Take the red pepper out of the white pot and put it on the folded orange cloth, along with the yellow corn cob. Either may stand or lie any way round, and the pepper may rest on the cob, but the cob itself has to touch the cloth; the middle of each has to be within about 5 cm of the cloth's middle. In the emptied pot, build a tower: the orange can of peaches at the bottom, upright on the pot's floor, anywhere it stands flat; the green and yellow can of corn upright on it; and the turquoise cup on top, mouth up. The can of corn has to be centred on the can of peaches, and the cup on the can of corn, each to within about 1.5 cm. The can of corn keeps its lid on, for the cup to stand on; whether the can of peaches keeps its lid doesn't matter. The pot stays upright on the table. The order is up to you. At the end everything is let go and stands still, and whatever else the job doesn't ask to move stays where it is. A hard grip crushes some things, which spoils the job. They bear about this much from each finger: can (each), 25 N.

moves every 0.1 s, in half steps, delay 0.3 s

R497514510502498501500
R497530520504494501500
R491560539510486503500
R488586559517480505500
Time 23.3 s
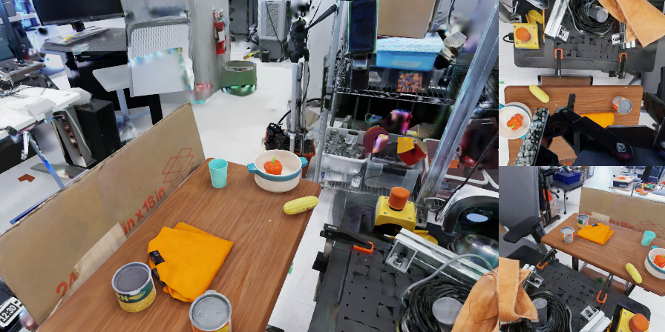C534 R537544361505597475466478408089e627457305

R486618579526468505467
R483638591533458507467
R482652597539448509472
R481658599543442510482
R482660595545440510492
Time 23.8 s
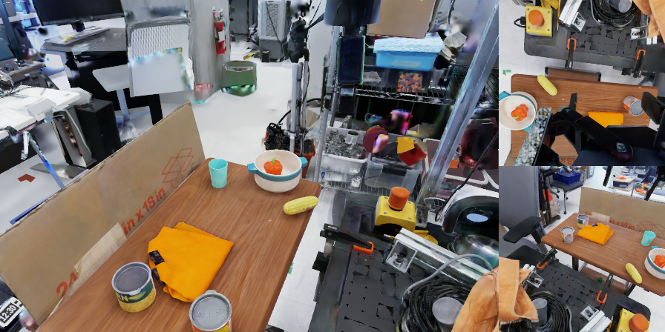C534 R535556369504599484476486404080e622456307

R481660592545440510500
R484660587541444509500
R485660583537448508500
R489650572528458506500
R487642561522468504500
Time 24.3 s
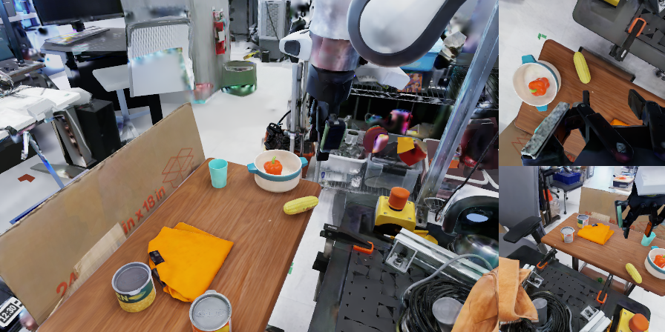C534 R531585386498599514511514402056e608455316

R487622546512482503500
R485606537508492502500
R482580528
R480560521
R481534516
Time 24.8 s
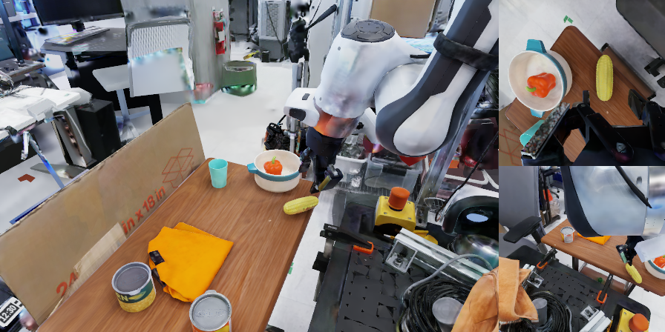C534 R531612396489596527533529410056e583462331

R484516514
R488502513
R490496512
R493494511
R493496509
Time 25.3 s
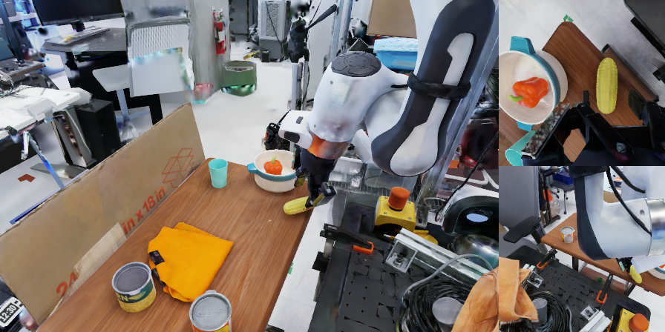C534 R529620398490595528534530411056e571468335

R495496505
R497500503
hold
hold
hold
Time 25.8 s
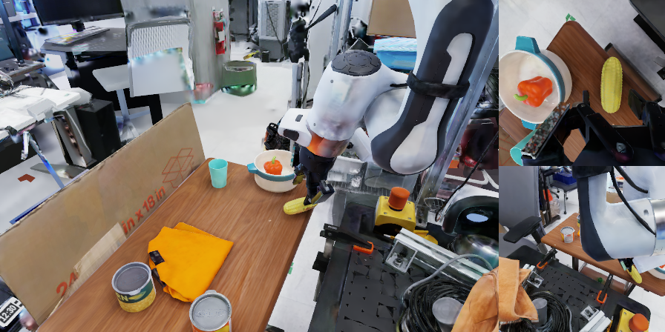C534 R529620399489595529533531411056e570468335

hold
hold
hold
hold
R500514500498498499500
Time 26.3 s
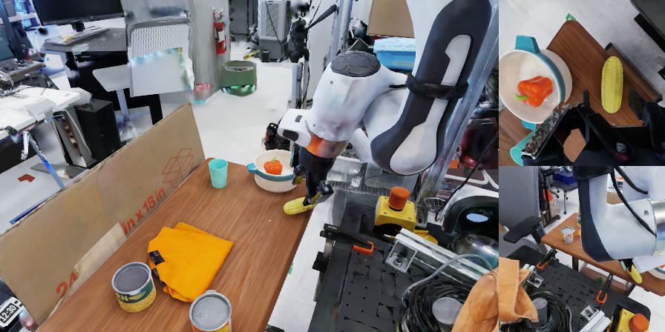C534 R529620399489595529533531411056e569470335

R500528500498496499500
R500544500
R499554502500494500500
R501554504
R500548506
R498534506
R496518507
R496508507
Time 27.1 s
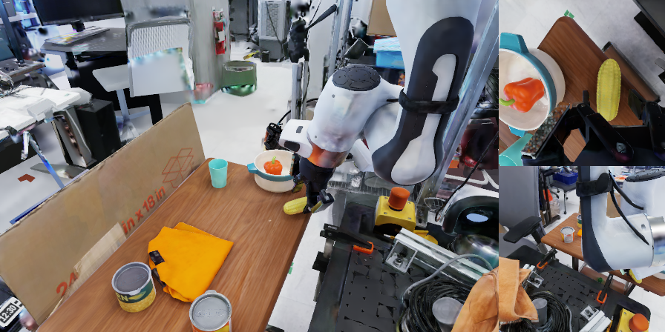C534 R529627398488595528536530412056e563474337

R498500506
R498498506
hold
hold
hold
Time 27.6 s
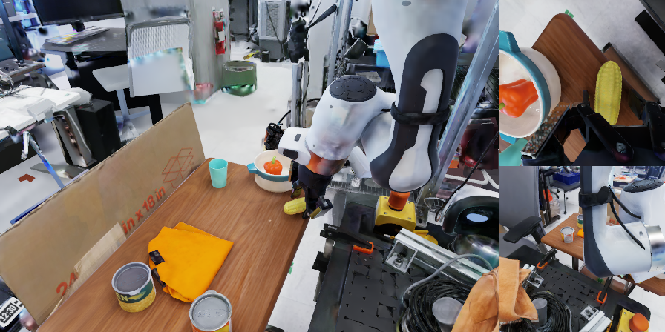C534 R529630399488595528536531412056e559477337

hold
R503502497
R503502497
R503502497
R503500497
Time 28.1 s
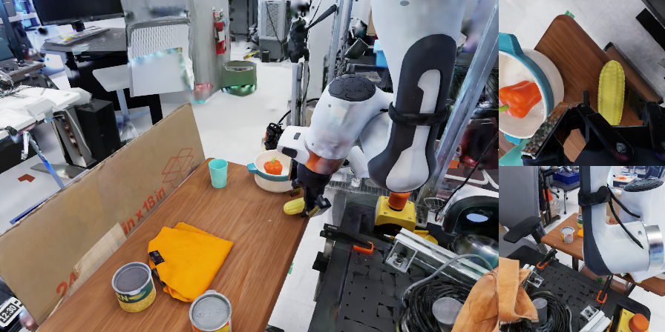C534 R528630399488595529534531411056e558477337

R501500496
hold
hold
hold
hold
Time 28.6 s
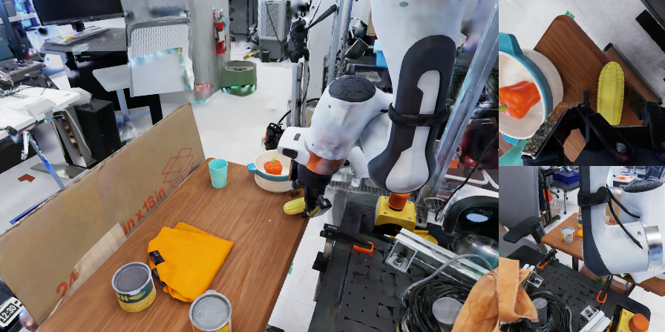C534 R529630399488595529535531412056e558477337

R501498498498500499460
R501498498498500499460
R501498498498500499460
R504498501500500500468
R503480503501500498478
R503464503501500498481
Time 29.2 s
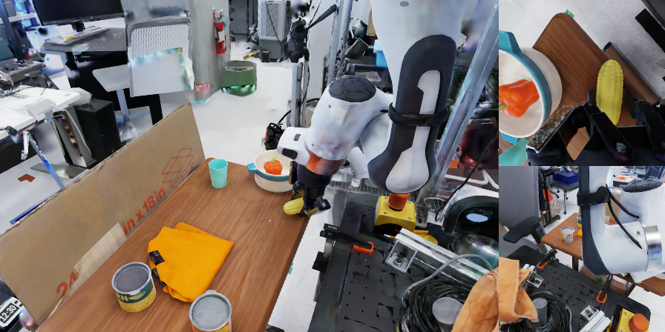C534 R528630399488595528535531412033e559477337

R484444491501502498481
R463428477500502500481
R428428451500504500490
R401434431500506500490
R378450415499512502490
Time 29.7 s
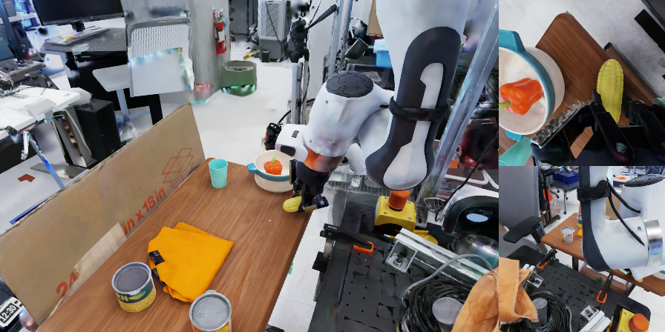C534 R527627399489595528535531411030e562475336

R362466406500516500490
R352480405500518500490
R346492410502520501490
R347500416502520501490
R348508421502520499490
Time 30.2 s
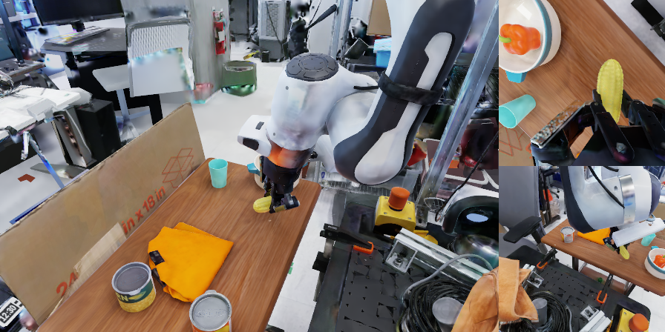C534 R504617383489595528532530410030e567468328

R356520429502520499490
R360528436504518499490
R378536448504514499490
R391540458504512499490
R420550474502510499490
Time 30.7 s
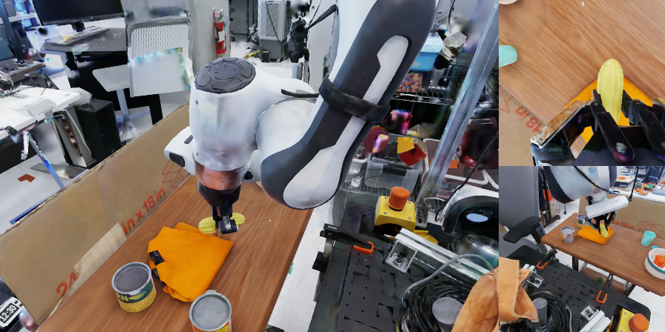C534 R479615365492596528524529408030e560471321

R442556486502510499490
R464556496502508499490
R477554502504508501490
R483540502504506501490
R483526502503506503490
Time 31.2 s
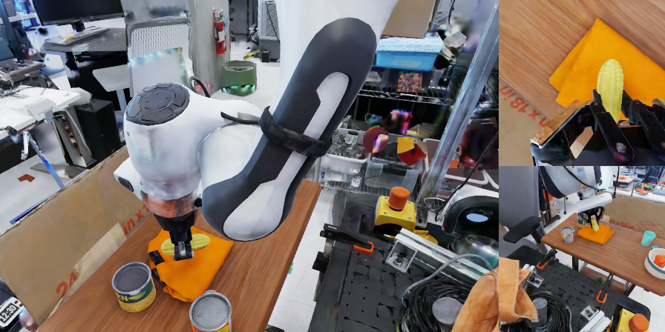C534 R466621358493596528522529407030e551478318

R481516501503504503490
R481510501503504503490
R483510502503504503490
R485512502503504503490
R489512501
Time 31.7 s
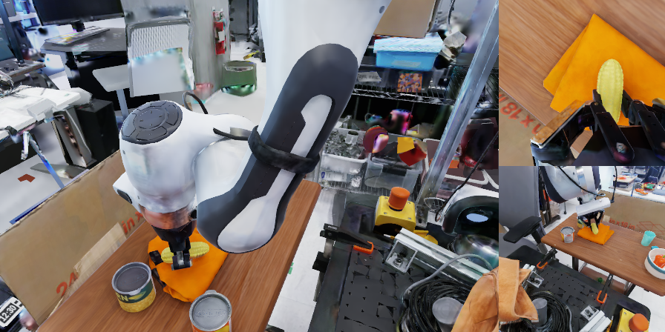C534 R466624359495596529522529407030e548481318

R491510502
R493506502
R497502503
hold
hold
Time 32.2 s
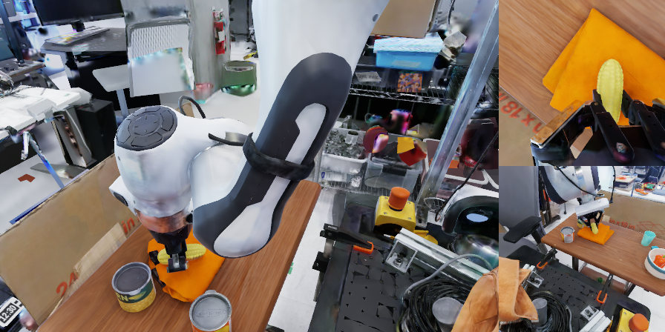C534 R464625358494595530520530407030e547482317

hold
hold
hold
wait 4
R504502501500500500525
R504500501500500500525
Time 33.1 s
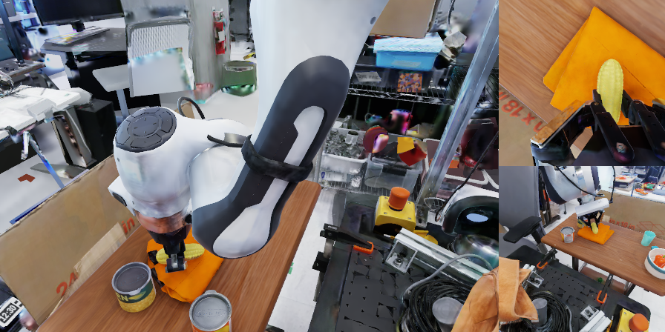C534 R463625359494595530520531407030e546483317

R502500501500500500524
R503500497498500499515
R502482494498500499506
R502464494
R501434496
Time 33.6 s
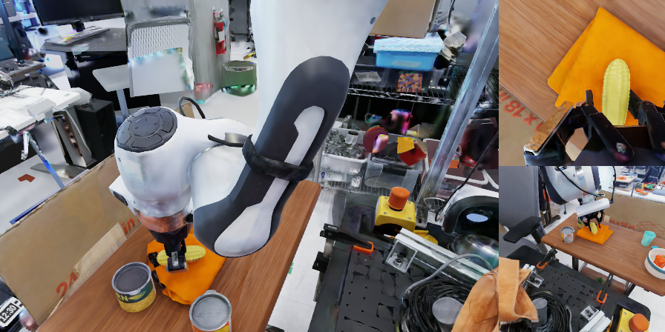C534 R464626359494595531520531407054e546482317

R503404497
R519390514
R536386527495498496500
R565400557489496495500
R587414582485494494500
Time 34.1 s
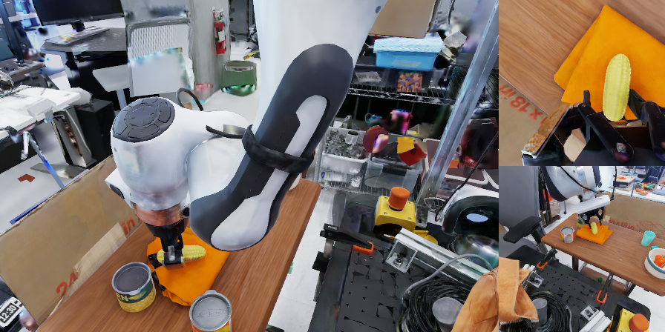C534 R462619360493595531519532407054e550480318

R608434606481494493509
R618446620477492492509
R620460622475490493506
R618468622473488493500
R613474618473488493500
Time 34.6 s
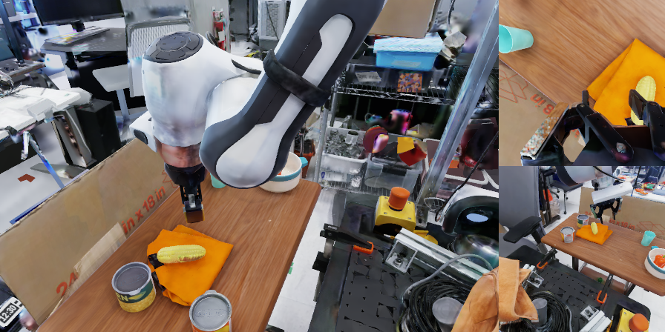C534 R472608376494596527520527406060e559472324

R607480615472486494500
R598484612474486495500
R589488614474488497500
R573498603478488498500
R558508597480490499500
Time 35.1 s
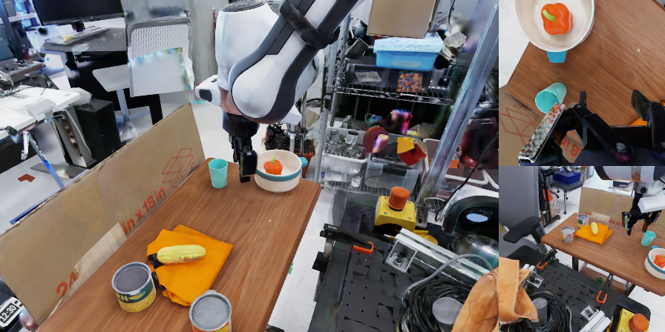C534 R499606406498599512525512404064e569470337

R537522575484490500500
R523530560485492500500
R503532536489492503500
R491530518491494504500
R482516505493494504500
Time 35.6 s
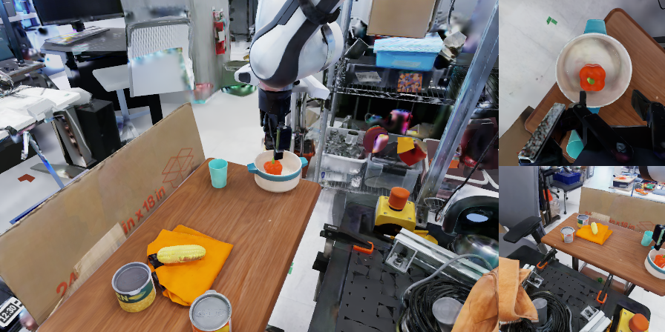C534 R514607424501600504528504404064e573473346

R477502500493494504500
R477492500494496507500
R480486499494496507500
R482486499494496507500
R482486497495496505500
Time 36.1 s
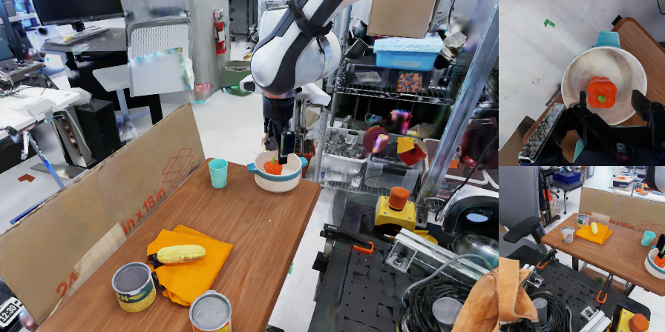C534 R517613428503600502529501404064e571477351

R487488496495496503500
R491492495
R497496497
hold
hold
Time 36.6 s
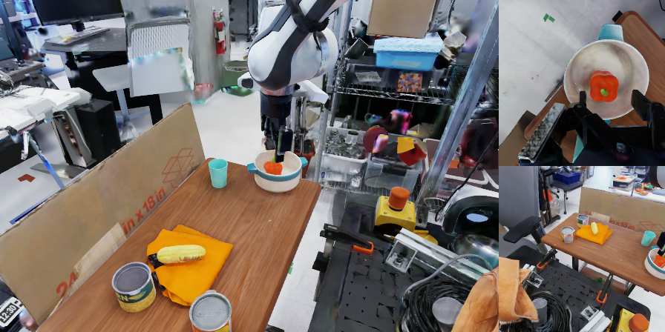C534 R514612428500600500530500405064e571477351

hold
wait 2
R501518498500494500500
R501536498500488500500
R500556500502484501500
R499568504502482501500
